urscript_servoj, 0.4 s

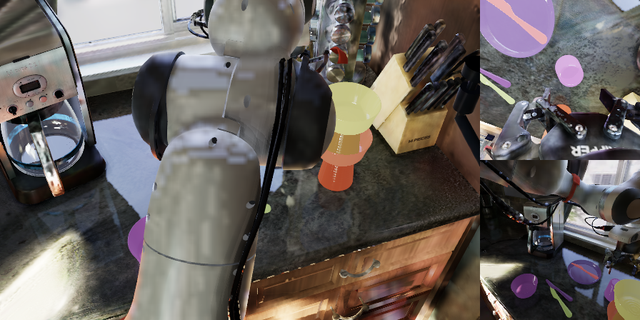R joints -33 34 4 -78 -5 113 122, 629 -362 143, -1 -3 -100, 51 -86 2, 88. Camera -201 -12 860, 67 -20 -72, -29 -96 0
servoj([-0.5682, 0.5951, 0.0784, -1.3596, -0.0791, 1.9777, 2.1245])
rq_move(1)

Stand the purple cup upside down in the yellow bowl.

servoj([-0.5752, 0.6511, 0.0899, -1.3140, -0.0523, 1.9758, 2.1236])
